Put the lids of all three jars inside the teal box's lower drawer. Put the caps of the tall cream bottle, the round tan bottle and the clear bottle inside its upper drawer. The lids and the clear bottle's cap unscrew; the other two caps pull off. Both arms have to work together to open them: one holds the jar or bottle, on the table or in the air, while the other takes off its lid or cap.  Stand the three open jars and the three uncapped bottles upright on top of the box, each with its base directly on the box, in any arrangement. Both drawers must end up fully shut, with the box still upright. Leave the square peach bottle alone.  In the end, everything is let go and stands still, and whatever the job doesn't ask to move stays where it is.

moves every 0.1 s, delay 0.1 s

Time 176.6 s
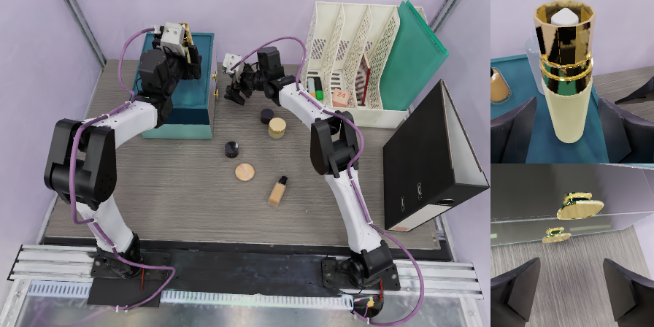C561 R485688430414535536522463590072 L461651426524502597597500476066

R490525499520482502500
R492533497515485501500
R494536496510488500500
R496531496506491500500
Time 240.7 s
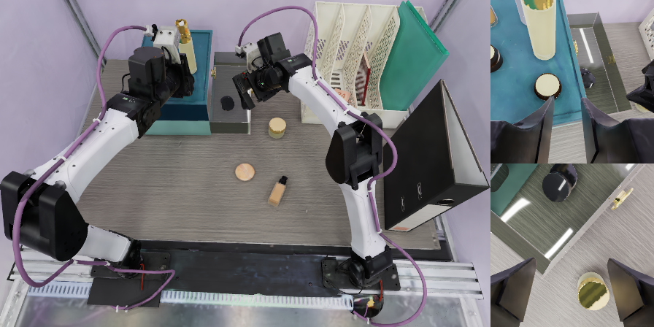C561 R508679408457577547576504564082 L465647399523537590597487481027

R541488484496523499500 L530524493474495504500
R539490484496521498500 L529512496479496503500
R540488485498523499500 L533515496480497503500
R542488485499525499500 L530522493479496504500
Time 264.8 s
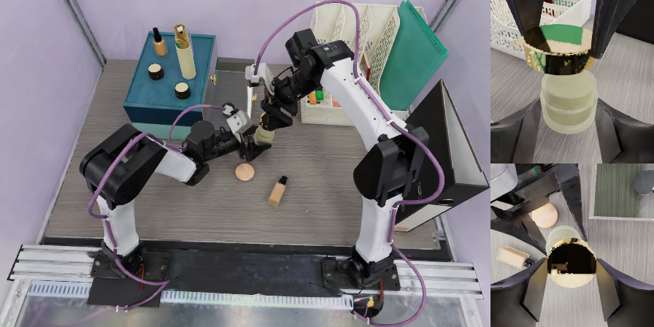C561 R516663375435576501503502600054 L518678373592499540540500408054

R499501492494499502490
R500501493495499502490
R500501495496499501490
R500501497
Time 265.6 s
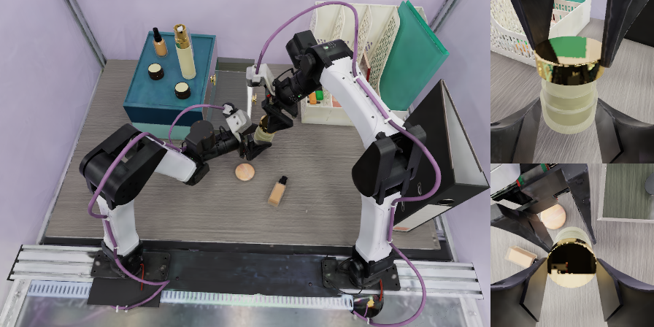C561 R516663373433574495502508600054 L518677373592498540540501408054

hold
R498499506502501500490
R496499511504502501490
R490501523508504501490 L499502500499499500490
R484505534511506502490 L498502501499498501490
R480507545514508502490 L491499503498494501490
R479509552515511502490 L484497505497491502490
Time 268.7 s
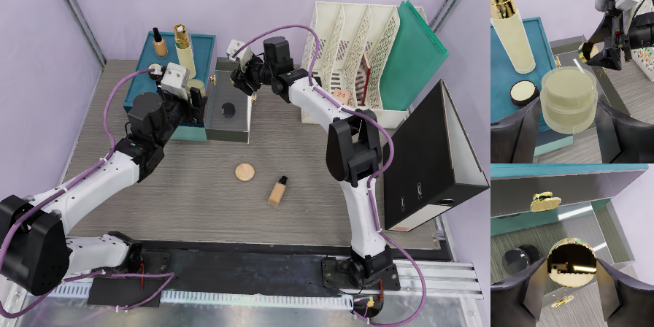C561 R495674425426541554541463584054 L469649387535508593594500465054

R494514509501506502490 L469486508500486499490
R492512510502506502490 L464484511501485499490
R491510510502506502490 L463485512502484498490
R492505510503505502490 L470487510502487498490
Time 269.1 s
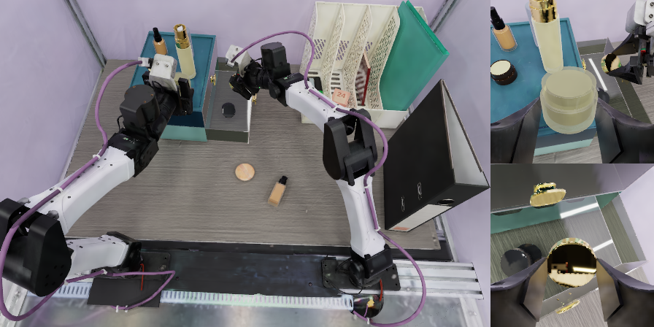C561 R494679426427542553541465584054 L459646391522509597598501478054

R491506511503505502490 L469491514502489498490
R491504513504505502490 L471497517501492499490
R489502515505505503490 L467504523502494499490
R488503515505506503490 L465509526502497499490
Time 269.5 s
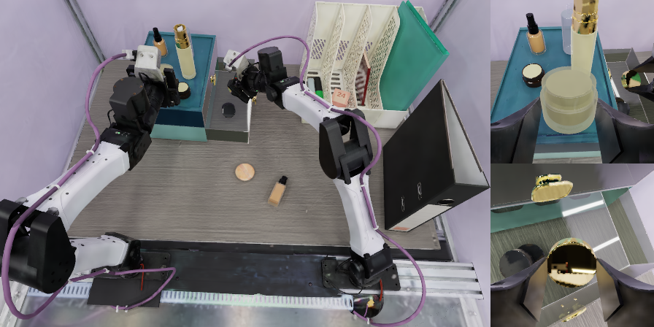C561 R492684427427543553541466585054 L448644396509508599600501491054

R490500513504506503490 L480505519504500499490
R491501512504506502490 L485506518505502499490
R490500513504505503490 L487507519507503499490
R492497513504505503490 L490505516507503499490
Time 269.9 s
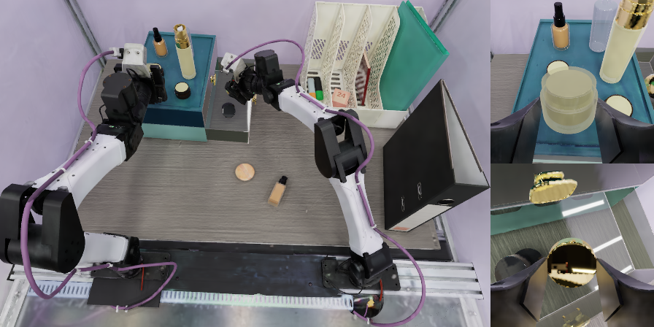C561 R490688428427543553541466585054 L439649402504510599600501496054

R491500512504505503490 L487516515505501500490
R491503511504505502490 L492522512504502500490
R490503512504505502490 L496529508503503500490
R490502512504505502490 L497537504
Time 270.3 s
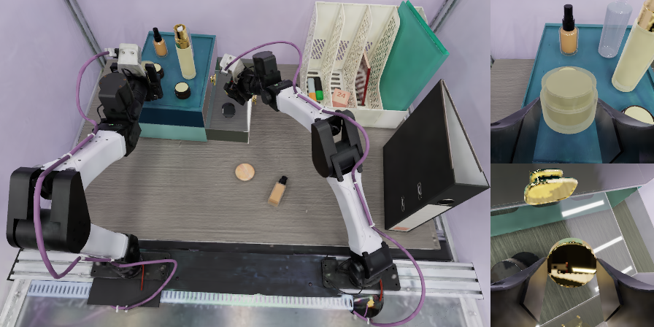C561 R489691430427543553541465585054 L434653407504507600600500496054

R490501512504505503490 L500534500500502500490
R492500511504506503490 L503525499
R493497511504506503490 L503513499
R494495510504506503490 L503508498503501500490
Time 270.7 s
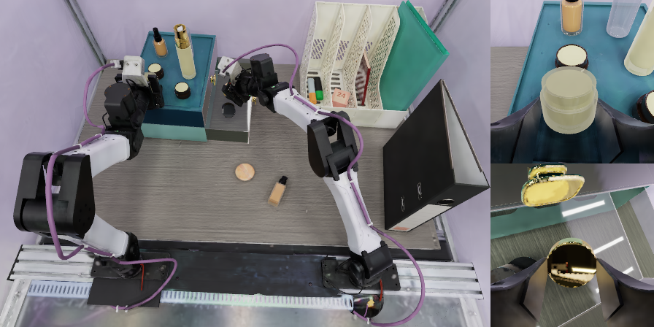C561 R487694431427543553540466585054 L433664408504511599600500496054

R494492510504505503490 L503506497
R495491509504505503490 L502505497
R495491509504505503514 L502507497
R496493508504505502514 L502508497
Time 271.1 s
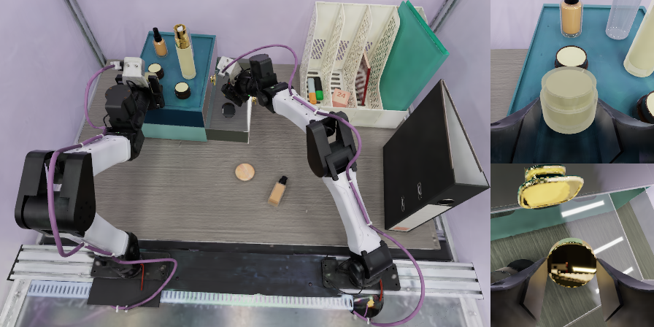C561 R487694432427543553541465584054 L433664408504509600600500496054

R496493506503504502513 L502508496500501500526
R496493505503503502500 L502508496500501500526
R502488499503498501500 L502506496499501500525
R507483496503494499500 L502507496497501500500
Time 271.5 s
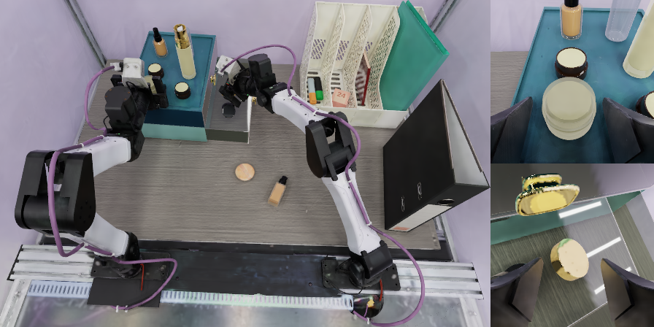C561 R486693432427542555542464583067 L433663408504506600600500496077

R514473491504490499500 L502506491495501500500
R517463485505486499500 L502503486494501500500
R524452482506484499500 L502497477493501501500
R527439483508484501500 L503492470493502501500
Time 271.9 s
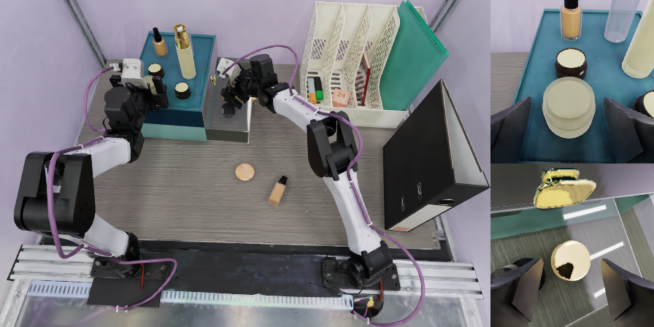C561 R487693430424543549535464587067 L433662407505506600600500495079

R526436482510483502500 L504491465490506503500
R524441480511482503500 L505496463485510505500
R526459477510481503460 L499499468482516508500
R530475476509481503460 L493498473481520510500
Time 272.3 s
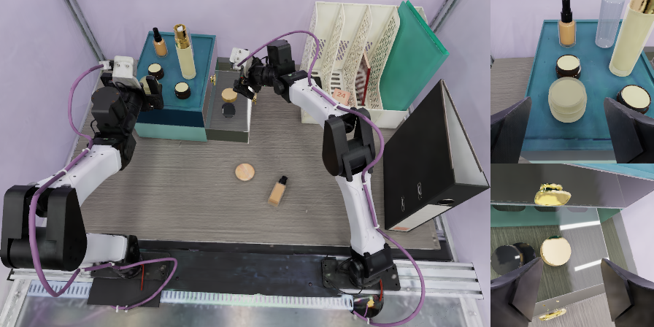C561 R494678427417537542525457587061 L433653398509506599600502491079

R536491474509482503460 L481500484483523509460
R540496474510483504479 L475504490484525509460
R538496473511485505484 L473517495485525506460
R534492474512487506495 L475530499485526504468
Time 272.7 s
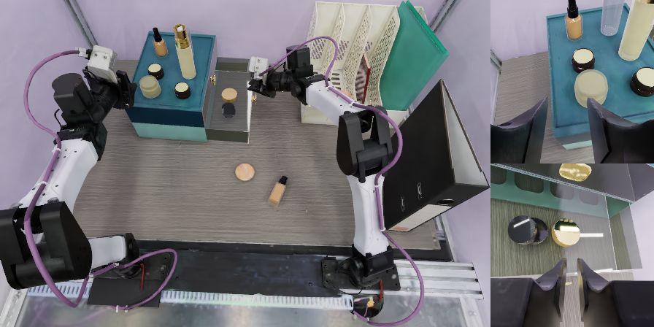C561 R505681421412535531513456589010 L422647396521516596597511477039

R524486479512489505500 L487532498487523501473
R519489479510491505500 L490532499489522498487
R518494479509494504500 L489527501493522497500
R515495480506496503500 L492518501495518497500
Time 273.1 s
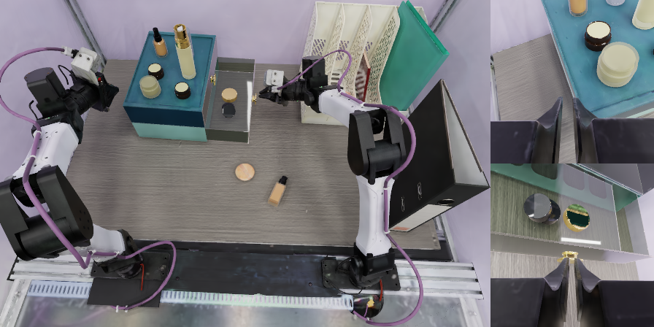C561 R513685416409531526508452587007 L412656398536525590591510460009

R512499485505497502500 L494524502496517496500
R508499490506497502500 L501527502497517494500
R505504491505497502500 L504530505498516494500
R504508491504498502500 L502531506499512494500
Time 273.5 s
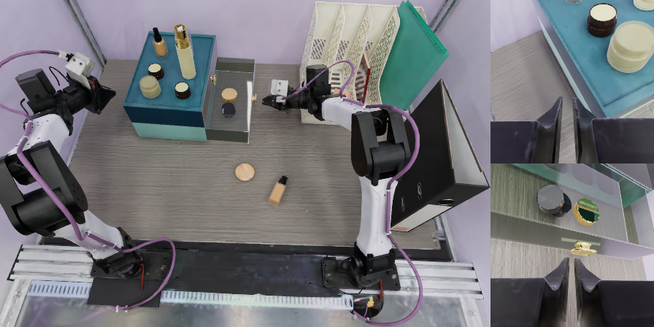C561 R515689413408530526508450586007 L407664401548526584585507448009

R503508493503498502500 L504524504500509496500
R503510493 L506517503500507497500
R502513492 L507515500499505497500
R502516491 L508517498497504497500
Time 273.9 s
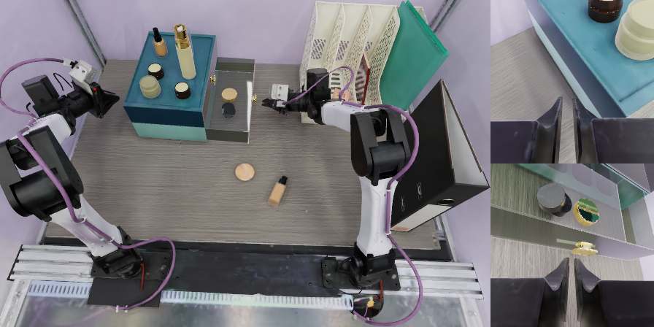C561 R515690413408529527508447584007 L407671403554524581582506443009

R502519490497498500500 L509519496496504496500
R502521490496498500500 L510521495495504496500
R502520489496498499500 L511522495494504495500
R502520489495498499500 L512522494493503495500
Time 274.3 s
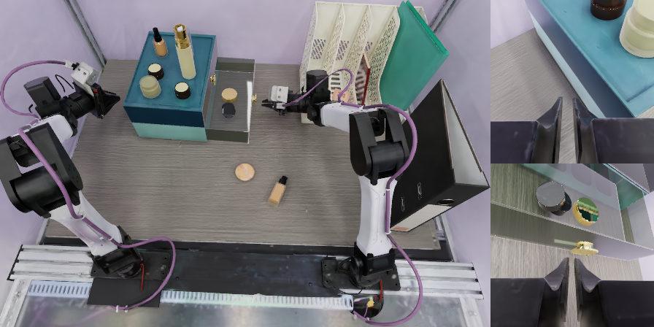C561 R515691413408528527508445583007 L406673405554523581582508443009

R502520488495498499500 L513521493493503495500
R502519489495498499500 L513519493493503495500
R502518489496498500500 L511517493494503495500
R503515489496498500500 L510515494494503495500
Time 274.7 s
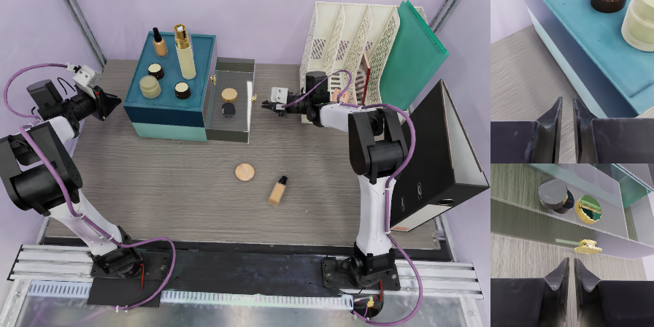C561 R515693413408528527508446584007 L406675405554523581582507443009

R503514489496498500500 L510514493493503495500
R502513489496498500500 L510514493493503495500
R502513489496498500500 L510513493493503495500
R502511490497498500500 L510513493493503495500
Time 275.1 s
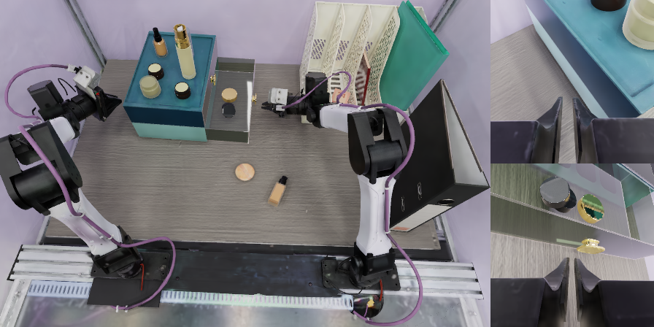C561 R515694412408528526508447584007 L407676405555523580582507442009

R501507493 L509511494494502496500
R501503497 L507507495496502497500
L505504497
L503502498
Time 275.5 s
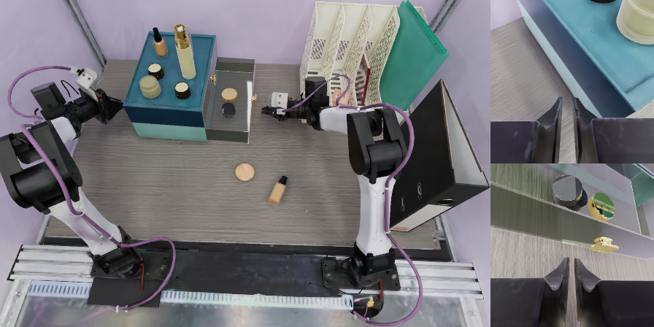C561 R515697410407529524506449586007 L408679403557525578581501441009

hold
hold
hold
L499498501
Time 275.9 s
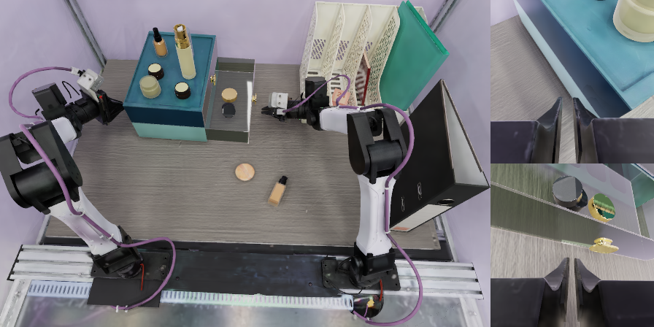C561 R515697410407529524506449586007 L409679403558526577580500440009

L499498501
L499498501
L499498501
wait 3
L500498501
L500498501
L503498501
L507497500
L511497499
L513497498
L511494498
L509490498501498500500
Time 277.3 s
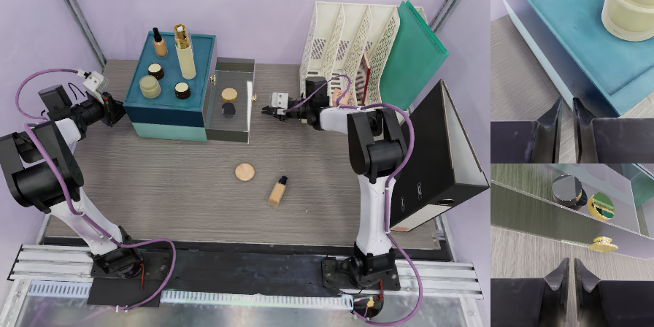C561 R515697410407529524506449586007 L413681402560526576579499438009

R495499501 L507487498
R490499502499501500500 L510488498501500499500
R481499502 L512488497501502498500
R475498503 L515488497501503497500
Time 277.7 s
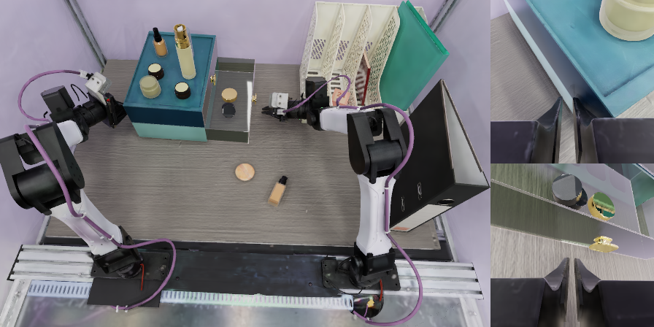C561 R515697410407529524506449586007 L413682402558527577580499440009

R466496504 L518488496501504497500
R461492506 L520488496500504496500
R458490508501503500500 L523488495500505496500
R458489509501504500500 L525489494500506495500
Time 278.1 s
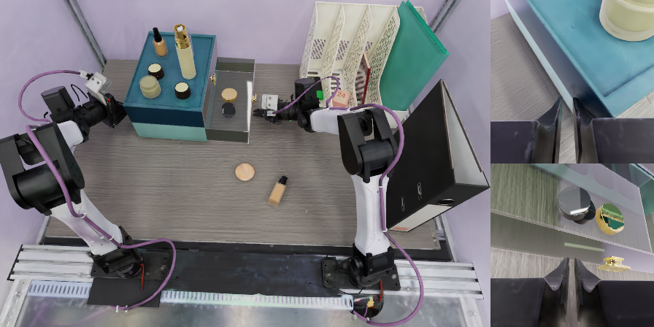C561 R507699410407529522505450586007 L413682402558527577580499440009

R456490509501504500500 L528489493500507495500
R454490508501503500500 L530489493499508494500
R452490507501503501500 L532489492499509494500
R453490506501503501500 L532489492499509494500
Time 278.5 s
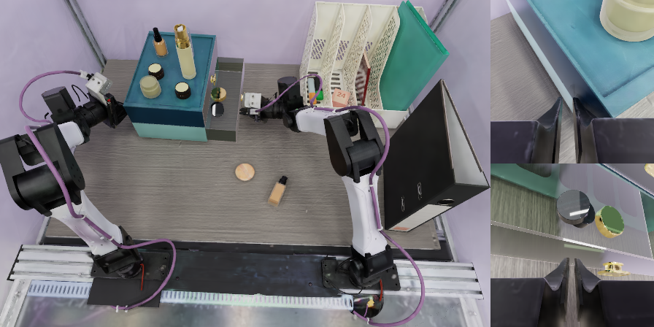C561 R495699411407530523505450586007 L414681401557527578581500441009

R456489506500503501500 L532489492499509494500
R459489505 L531490492499509494500
R466489504 L529490493499509494500
R472490503 L528490493499508494500
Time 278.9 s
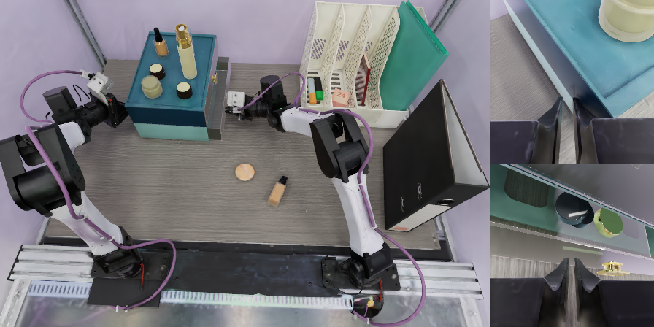C561 R483699412407529523505449586007 L415681401557527578580499441009

R477490503 L526490494499508495500
R478491504 L524490494499507495500
R480491503500502501500 L519491496500505497500
R481491501 L512492497500503498500
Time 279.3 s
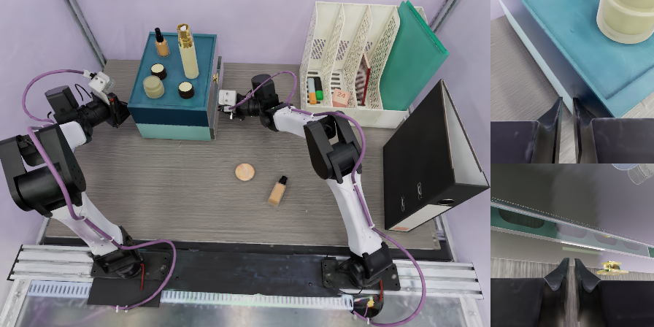C561 R478698413407529523505449586007 L416681401558526577580499440009

R484491500 L508493498
R487491501 L506493498501501499500
R490491501 L506492498
R491491501 L506493498
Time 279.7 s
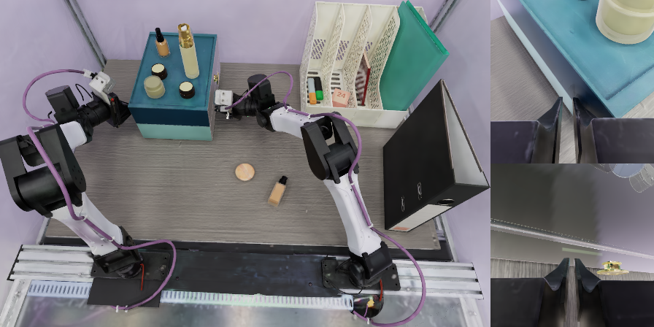C561 R475698413407529523505449586007 L417681401559526577580499439009

R496490501 L506493498
R499489502501501501500 L506493498
R509490502 L504493498
R518490501 L502493498
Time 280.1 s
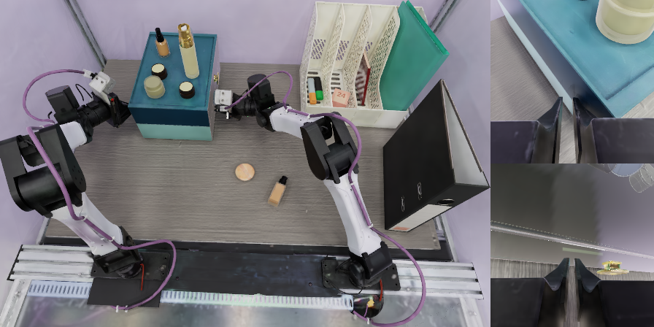C561 R475698413407529523506449586007 L417681401559526577580499439009

R526488499500500500500 L496493499501500500500
R533481498 L490493499
R534458501503500502540 L485492497
R532440501506499503540 L480491494501499501500
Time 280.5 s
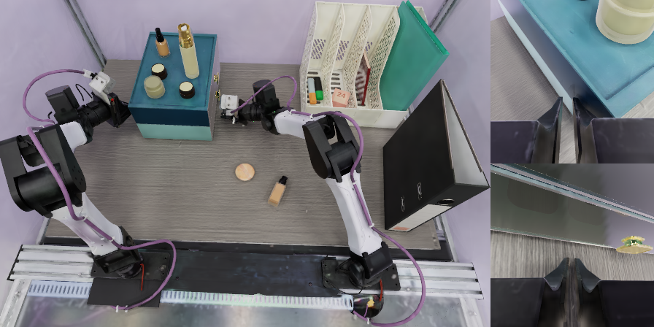C561 R482705412409533523506455589013 L417681401559526577580499439009

R523434501507498504540 L480486486
R517439499507498504514 L479481479500499501500
R510458496505498502509 L479475476501497503500
R507475493503498501500 L480476476502497503500
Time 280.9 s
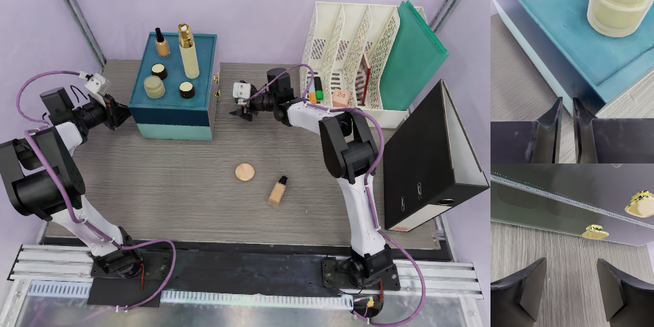C561 R489692414408530526508451587059 L416678397561526575578496437009

R504484493 L482482479501497503500
R504484493 L484491482500497502500
R503480495503498501500 L485499486498496501500
R503479496503498501500 L484500489498495502540
